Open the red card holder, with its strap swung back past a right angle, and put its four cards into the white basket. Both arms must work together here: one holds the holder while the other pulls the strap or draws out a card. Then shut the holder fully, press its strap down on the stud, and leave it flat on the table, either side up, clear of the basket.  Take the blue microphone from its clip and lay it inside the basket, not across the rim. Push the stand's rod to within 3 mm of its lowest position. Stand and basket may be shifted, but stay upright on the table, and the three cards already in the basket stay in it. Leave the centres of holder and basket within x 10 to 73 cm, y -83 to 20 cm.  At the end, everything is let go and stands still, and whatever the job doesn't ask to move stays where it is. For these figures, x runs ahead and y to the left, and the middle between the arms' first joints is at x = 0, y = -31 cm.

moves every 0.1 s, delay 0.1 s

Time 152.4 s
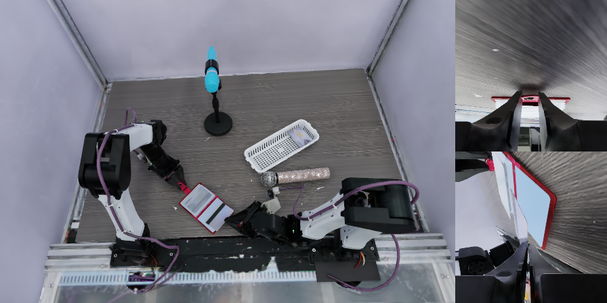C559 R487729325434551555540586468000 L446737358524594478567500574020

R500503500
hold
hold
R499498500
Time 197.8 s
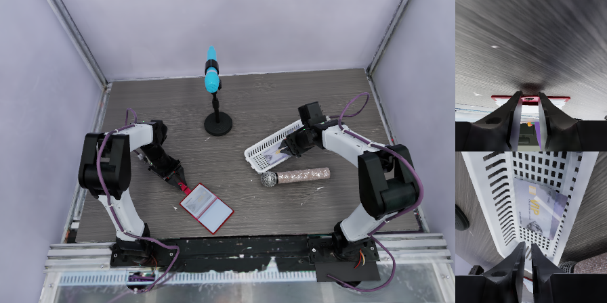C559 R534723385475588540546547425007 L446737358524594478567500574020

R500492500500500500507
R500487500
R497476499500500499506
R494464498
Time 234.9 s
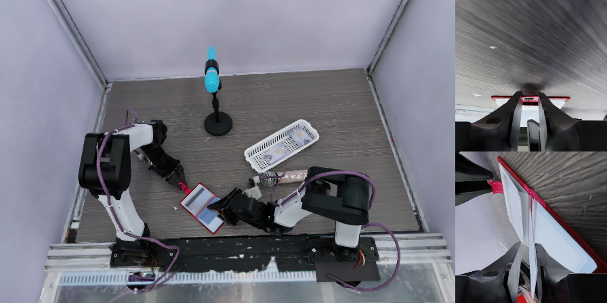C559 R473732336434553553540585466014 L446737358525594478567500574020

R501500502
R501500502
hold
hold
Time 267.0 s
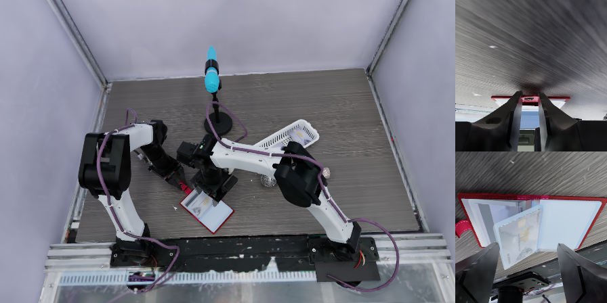C559 R472726343496600504577506437060 L446737358525594478567500574020

R494483505520500524483
R497483503520500524489
R497485502520500523485
R497489500520500522492
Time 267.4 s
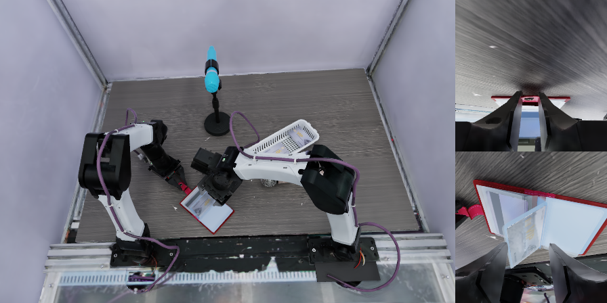C559 R473724341474595520573532440042 L446737358525594478567500574020

R496492499520500522488
R497494497520501521493
R497496496519500520488
R498498494517500519492
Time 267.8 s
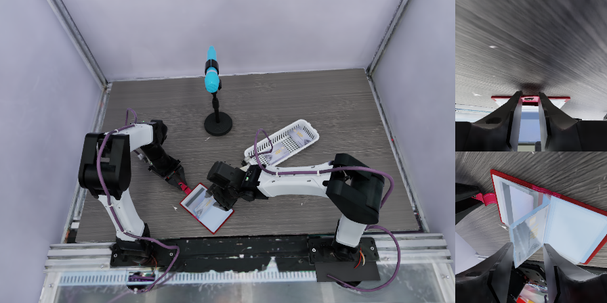C559 R474724340456582537563557447030 L446737358525594478567500574020

R498499493516499518489
R499501490515499517493
R499502489514498516490
R500505488513498514494
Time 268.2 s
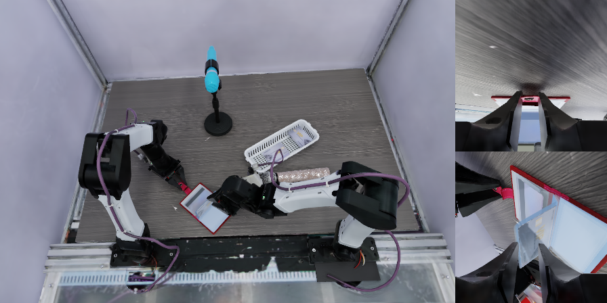C559 R475723339443564551548576457019 L446737358525594478567500574020

R499512490510497510495
R498519491508496506500
R495525493505495502500
R497531493504495499500
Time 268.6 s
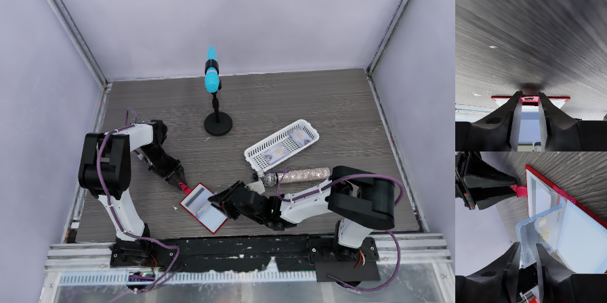C559 R474723340436549558534587464016 L446737358525594478567500574020

R500533491502494495500
R502534490501493492500
R505533487499493488500
R507532486499492487500
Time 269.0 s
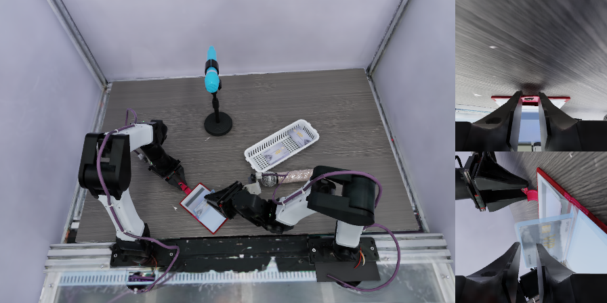C559 R471724342433542561527590467016 L446737358525594478567500574020

R508532485498492486500
R509533485498492486500
R509534485498493485500
R509534485498493485500
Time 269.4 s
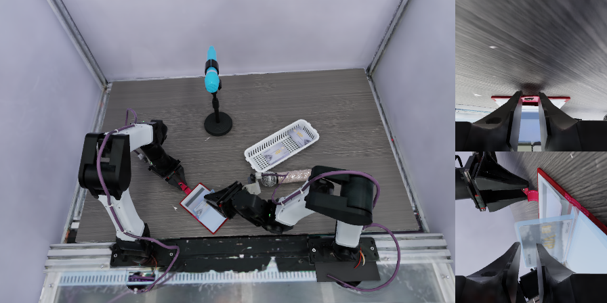C559 R471724342433542561527591467016 L446737358525594478567500574020

R509534485498493485500
R509534485498493485500
R507529487498493486500
R505525489499493487500
R503520491499493487500
R501514493500493488500
R499509495501493489500
R497504497501493491500
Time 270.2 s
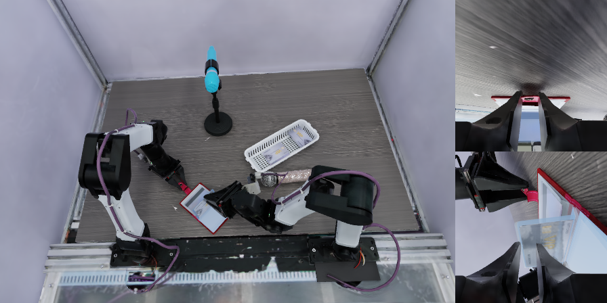C559 R471724342433543561529590468016 L446737358525594478567500574020

R495503497499493490500
R493502498498493490500
R490503499496493490500
R489504501496494490500
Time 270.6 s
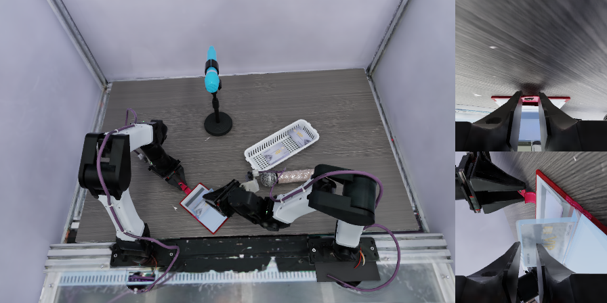C559 R470725342435549559536587467015 L446737358525594478567500574020

R488504503495495491500
R484498510497497495500
R483497512497498497500
R484499512498498498500
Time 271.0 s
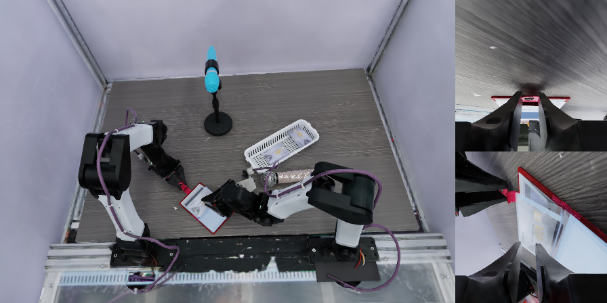C559 R468729342439559553546581463015 L446737358525594478567500574020

R486495509
R485493509500499501500
R486493509500499501500
R486494510
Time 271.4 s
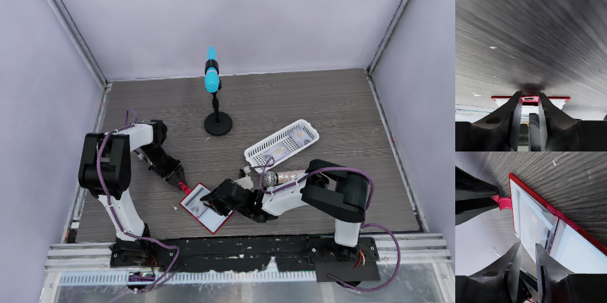C559 R467731343441562551549578461014 L446737358524594478567500574020

R487496510499499500500
R489498509
R490499508
R492500507500499500500
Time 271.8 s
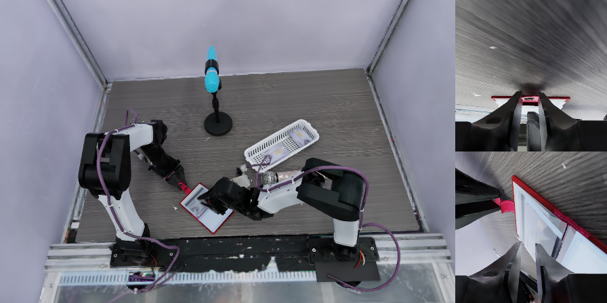C559 R465732344441563550549577460014 L446737358524594478567500574020

R494500507
R495500506
R495499506
R496499506
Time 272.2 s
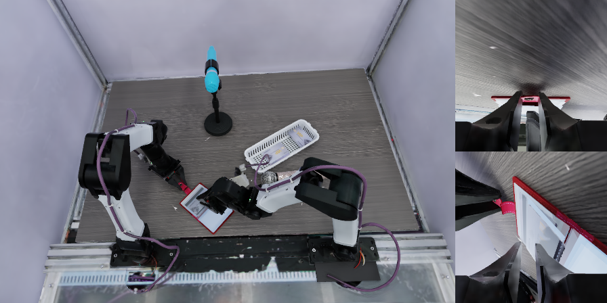C559 R464732344440563549549577460014 L446737358524594478567500574020

R496499506
R496499505
R496499505
R498499503
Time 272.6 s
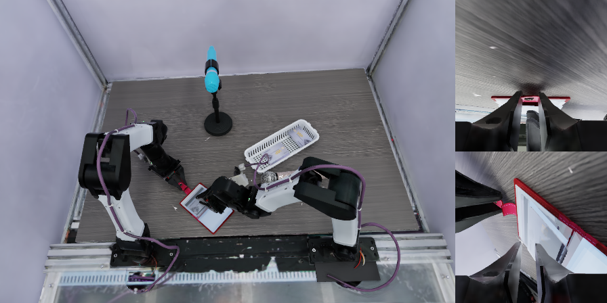C559 R463732345440563549549577460014 L446737358524594478567500574020

R499499502
hold
hold
hold
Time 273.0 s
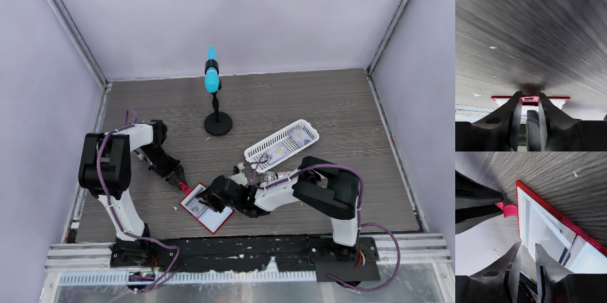C559 R463732345440563549550577461014 L446737358524594478567500574020

R499499501
R498500502
R497500502
R497501503
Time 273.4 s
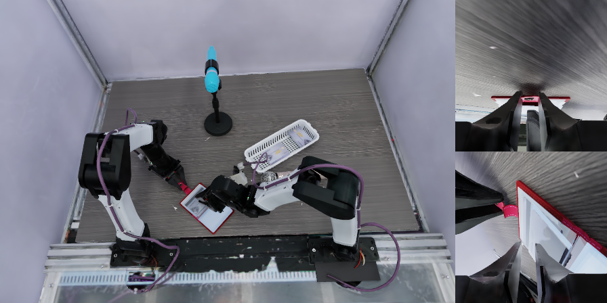C559 R463732346440563549550577461014 L446737358524594478567500574020

R497501502
R498501501
hold
hold
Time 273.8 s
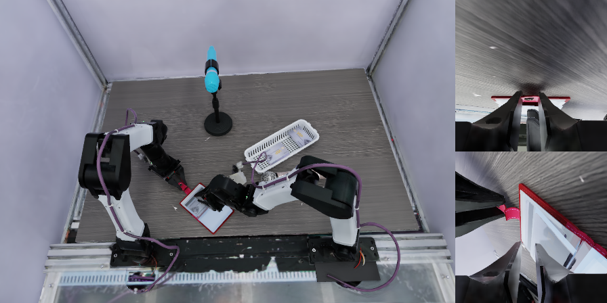C559 R462732346440563549550577461014 L446737358524594478567500574020

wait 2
R500497499
R500494499
R502491497501500501500
R504489495501500502500
R510488491502500503500
R515487486503500505500
R519486482504501506500
R519486482505501506500
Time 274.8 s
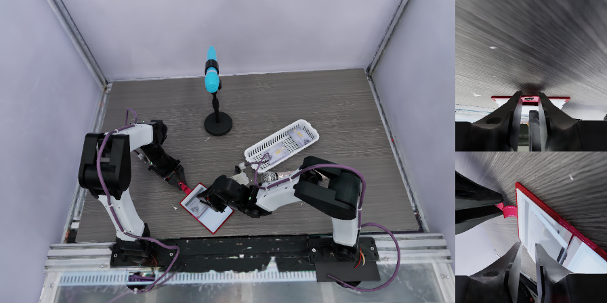C559 R466732345440562550549578461014 L446737358524594478567500574020

R517487481506501507500
R516489482505501507500
R512490488504501506500
R510491490504501506500
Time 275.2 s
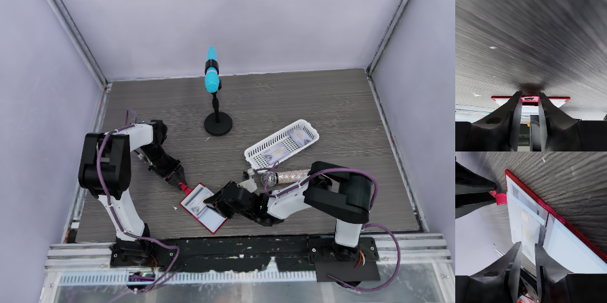C559 R472732339438560551548580464013 L446737358524594478567500574020

R507488492504501508500
R507487492504502508500
R506488492503501507500
R504492493503501505500
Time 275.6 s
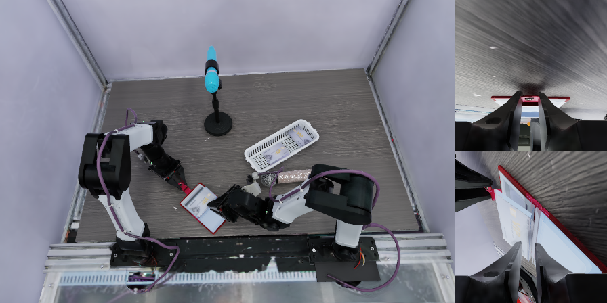C559 R473732338437556553545583466013 L446737358524594478567500574020

R503495495502501505500
R502494496502501505500
R501497497502501504500
R499500498501501504500
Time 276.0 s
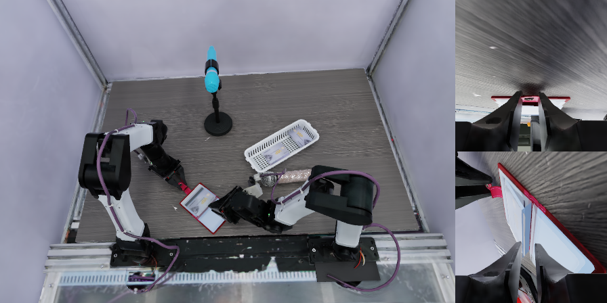C559 R474732338436555554544584467013 L446737358524594478567500574020

R499500498501501503500
R500500498
R502500497
R502500497
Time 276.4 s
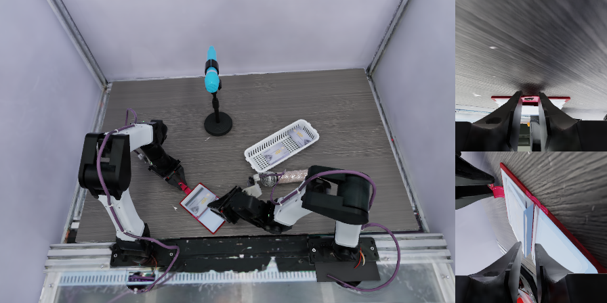C559 R473732338435553554542585467013 L446737358524594478567500574020

R502500497
R502500497
R503500497
R502500497
R502500498
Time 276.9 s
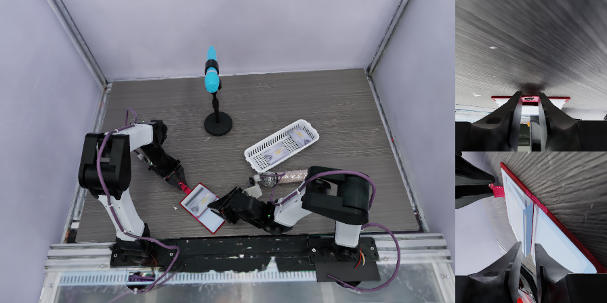C559 R474732337435552555541585467013 L446737358524594478567500574020

hold
hold
hold
R499500500
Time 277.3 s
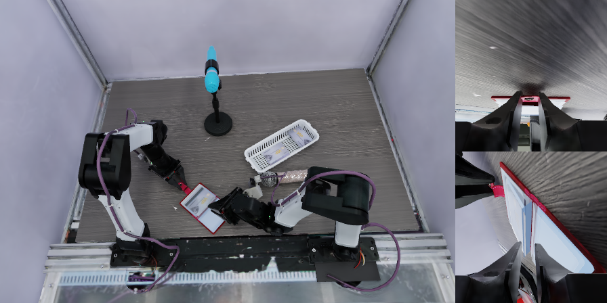C559 R474732337435552555541585467013 L446737358524594478567500574020

R498500502
R496500503
R494501504
R492502505
R490503506
R490504506
R492504505
R494504504
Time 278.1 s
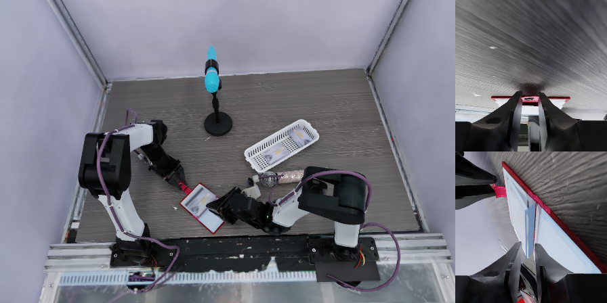C559 R472733338434551555540586467013 L446737358524594478567500574020

R496504503
R497503503
R497503503
R497503503
R498503503
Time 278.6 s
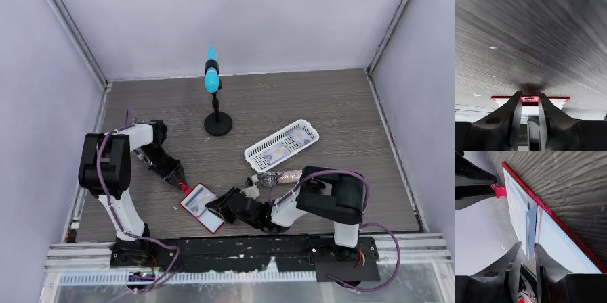C559 R471733338434551555540586467013 L446737358524594478567500574020

R499503502
R500502501
hold
hold
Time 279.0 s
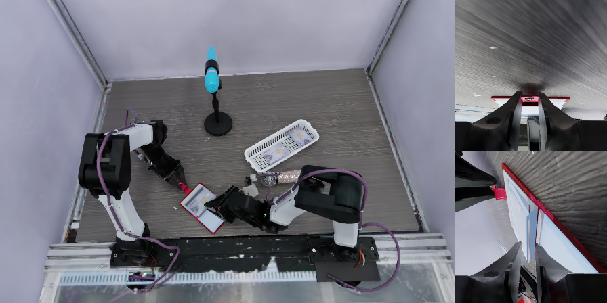C559 R470733339434552554540585467013 L446737358524594478567500574020

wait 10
R500502500
R500503501500500500496
R499503501
R499502501
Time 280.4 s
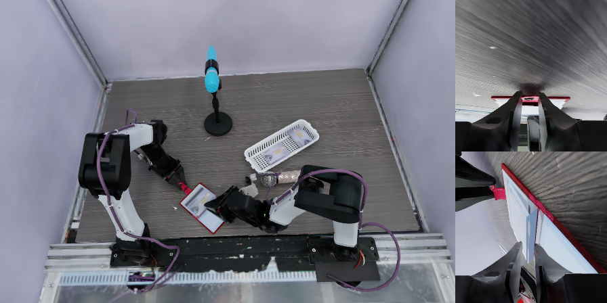C559 R470734339434553554541585467008 L446737358524594478567500574020

hold
hold
hold
hold
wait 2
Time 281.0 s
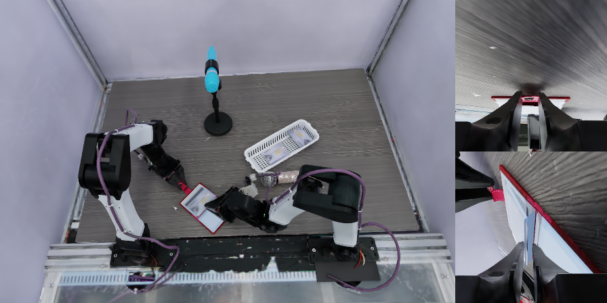C559 R470734339435552554541585467008 L446737358524594478567500574020

hold
hold
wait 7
R500500500500500500495
R500500500500500500495
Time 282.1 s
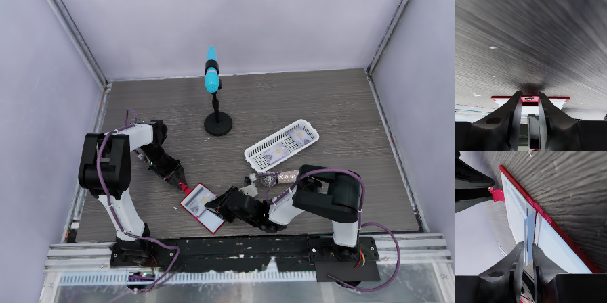C559 R470734339434552554541585468006 L446737358524594478567500574020

R500500500500500500495
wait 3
R500501499500500500504
R500501499
R500501499
R501501500
R504500496
R509499493
R513498489
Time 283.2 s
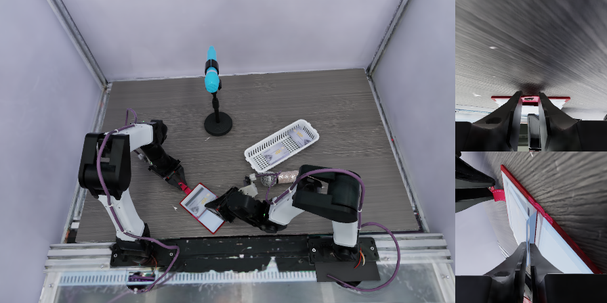C559 R470734339434552554540586468002 L446737358525594478567500574020

R518497486
R524495483
R527494479
R521494484
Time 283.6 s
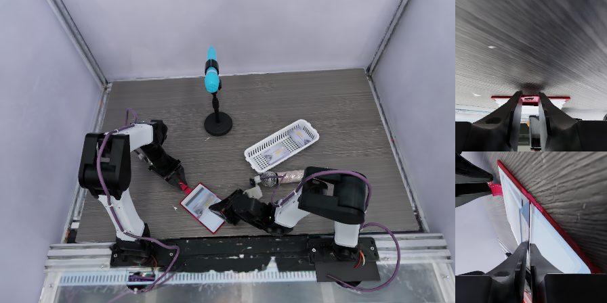C559 R475733335433552554540586468002 L446737358525594478567500574020

R519494486
R517494488
R518493488
R516493490
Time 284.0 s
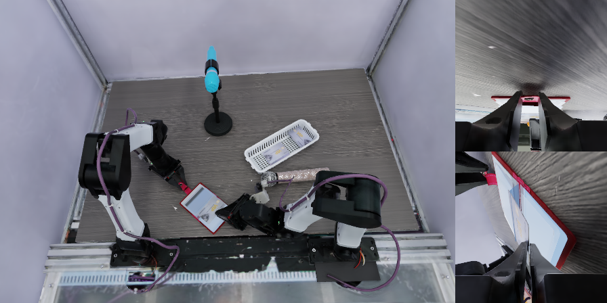C559 R481733331434554553543584468002 L446737358525594478567500574020

R510488494501503502500
R508489495501503502500
R508489495501503503500
R508488495500503503500
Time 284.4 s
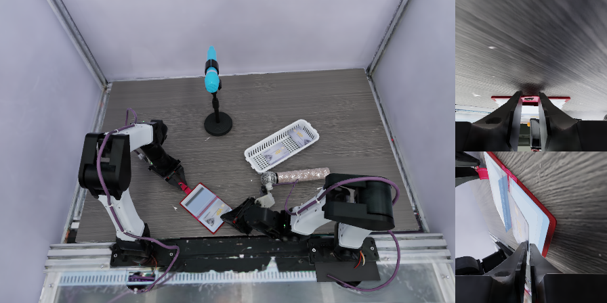C559 R484733328435555553545584468002 L446737358525594478567500574020

R508488495500503504500
R507487496500503504500
R504487498500503505500
R502487500501503505500
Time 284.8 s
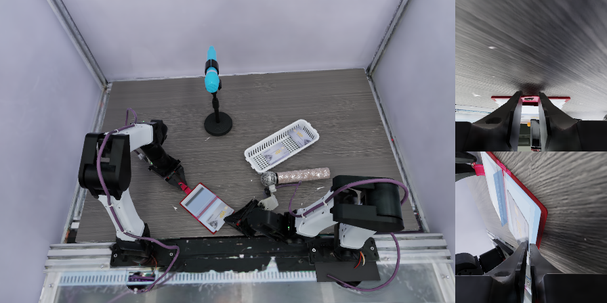C559 R486733326436555553546583468002 L446737358525594478567500574020

R500487501501503505500
R499487502501503505500
R499487502501503505500
R499487502501503505500
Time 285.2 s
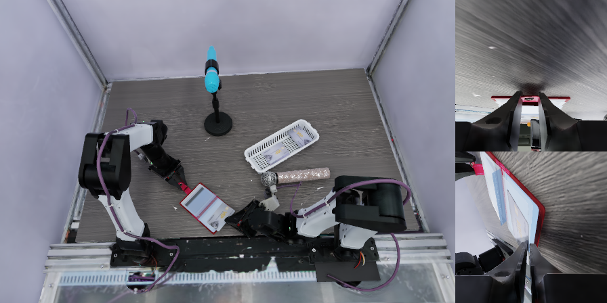C559 R487733326436556553546583468002 L446737358525594478567500574020

R498488502501503505500
R496488502500503505500
R495490503500502505500
R495491502500501504500
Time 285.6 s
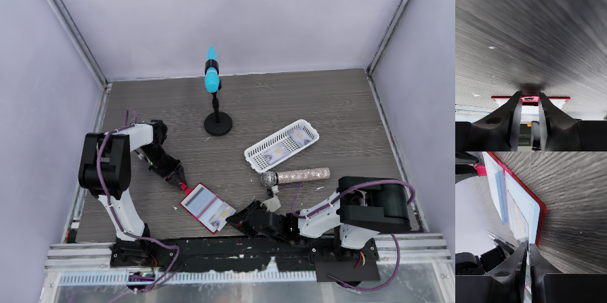C559 R488731326436554555544584468002 L446737358525594478567500574020

R496493501500500504500
R496494501500500503500
R496494501500500503500
R496495500
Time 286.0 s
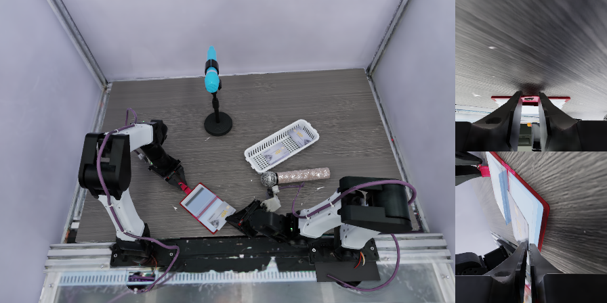C559 R487731327436554555543584468002 L446737358525594478567500574020

R496496500
R497497500
R498498500
hold
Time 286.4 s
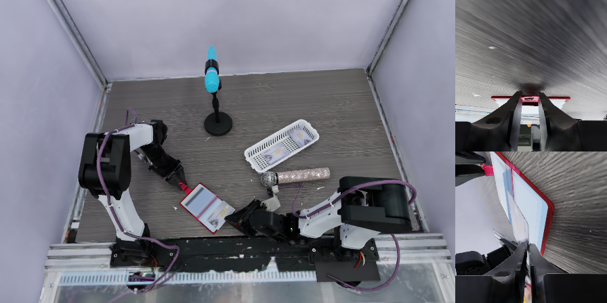C559 R487730327435552555541585468002 L446737358525594478567500574020

hold
hold
R500491501499501498490
R502481502497502497499
R503471504495504496499
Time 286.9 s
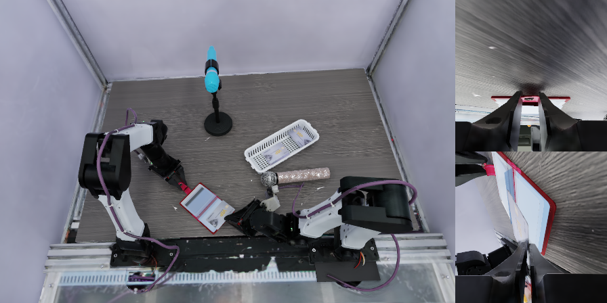C559 R486727327435552555541585467002 L446737358525594478567500574020

R507470505494504493499
R514480506492505488499
R520489508491505484499
R531496519489506482499
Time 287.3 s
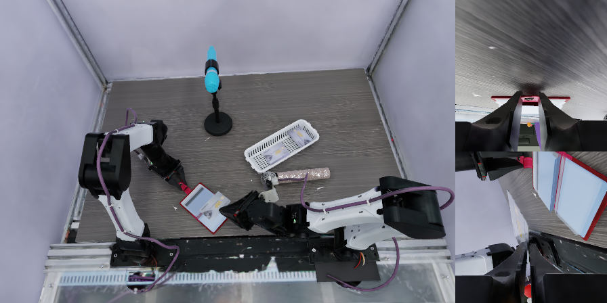C559 R484711329435552556536586463002 L446737358525594478567500574020

R540498528487507481499
R550504540486507481499
R555509544485506481499
R556513543485503481499
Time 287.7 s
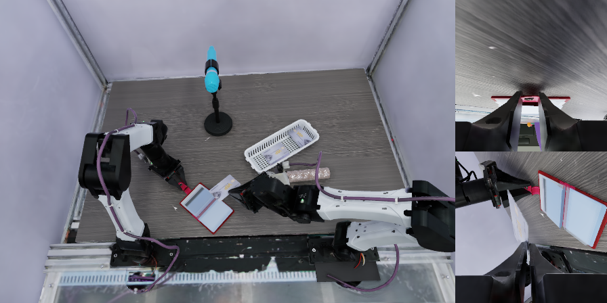C559 R495705344448562559537578450002 L446737358525594478567500574020

R555513540484500482499
R551509537484498484499
R548507536483497486499
R547509535483497486499
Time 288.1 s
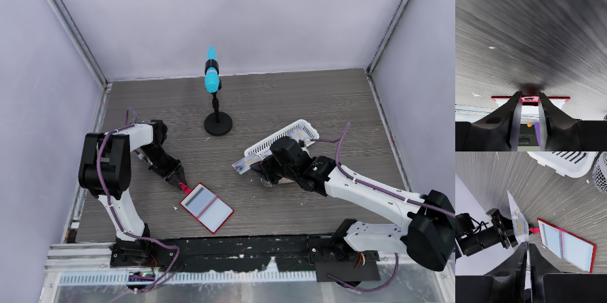C559 R512703363462573557538568438002 L446737358525594478567500574020

R546510535482497487499
R544511533483497488499
R541512531484497490499
R533520520486496492499
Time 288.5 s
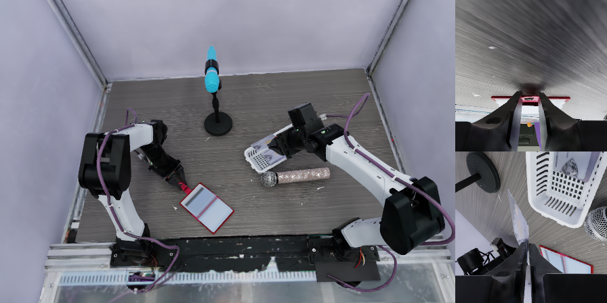C559 R526702380473582551540557429002 L446737358525594478567500574020

R525527512488495494499
R517532504490495496499
R512532503493495498499
R507523501495495500499
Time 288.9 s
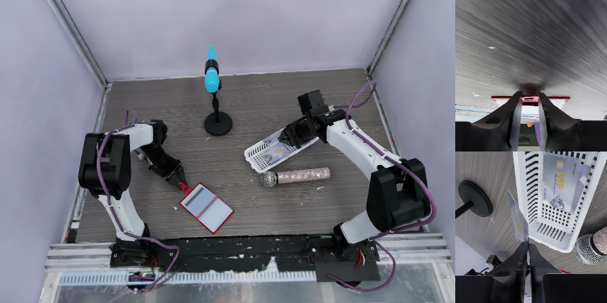C559 R533709386477587544543550425002 L446737358525594478567500574020

R504516499497496500499
R501514495496496500499
R501513493495497500499
R501514493495497500499
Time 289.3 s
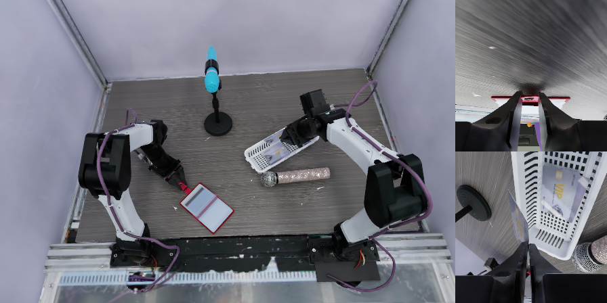C559 R534709387477586545544551426002 L446737358525594478567500574020

R501514493495497500499
R501513493495498500499
R501509495496499500499
R501503497
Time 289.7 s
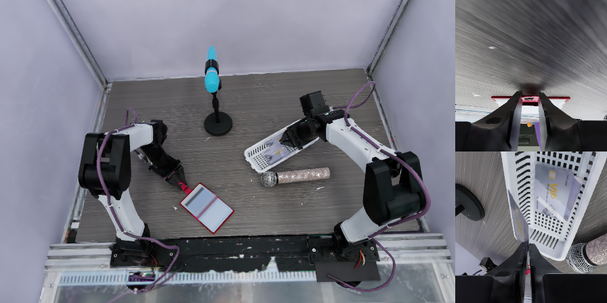C559 R534713386476588541546548425001 L446737358525594478567500574020

R501501498
R501500498
hold
hold
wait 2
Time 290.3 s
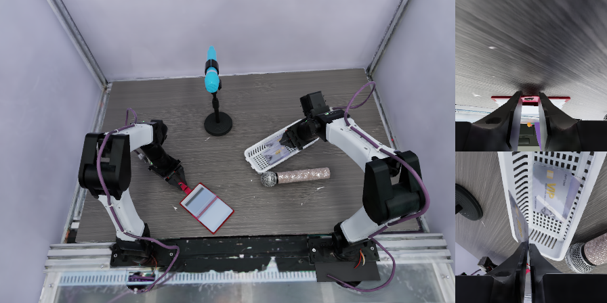C559 R534713386475588541546548425001 L446737358525594478567500574020

hold
hold
hold
hold
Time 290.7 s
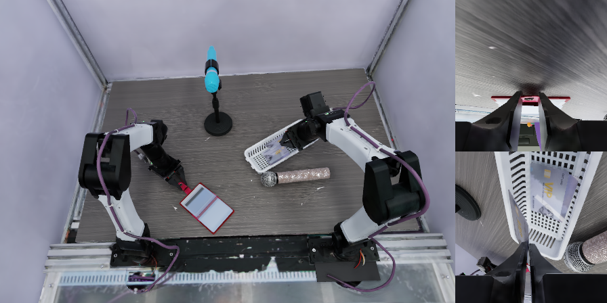C559 R534713385475588540546547425001 L446737358525594478567500574020

hold
R500507501
R499515501
R499523501
R499527503
R498521506
R497515508504500501500
